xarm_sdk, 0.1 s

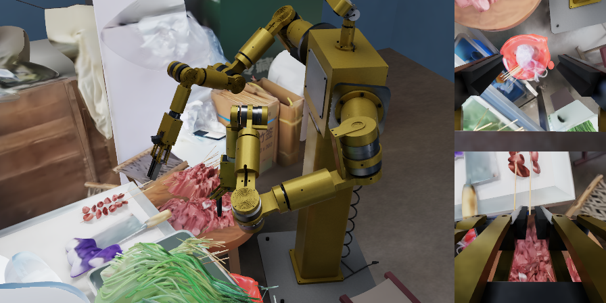R 597 6 220, 40 32 -86, 37 -91 -17, 11. L 335 255 220, 0 0 -100, -98 21 0, 77. Camera 497 1558 1369, -9 -82 -56, -99 11 0
right.set_servo_cartesian([596.7, 5.8, 219.9, -169.0, -28.7, 16.6])
right.set_gripper_position(104)
left.set_servo_cartesian([335.0, 255.2, 220.1, -179.8, -0.1, -101.9])
left.set_gripper_position(722)

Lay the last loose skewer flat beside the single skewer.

right.set_servo_cartesian([595.4, 2.5, 219.8, -170.4, -28.8, 17.3])
right.set_gripper_position(112)
left.set_servo_cartesian([334.9, 255.2, 220.0, -179.9, -0.1, -101.9])
left.set_gripper_position(726)
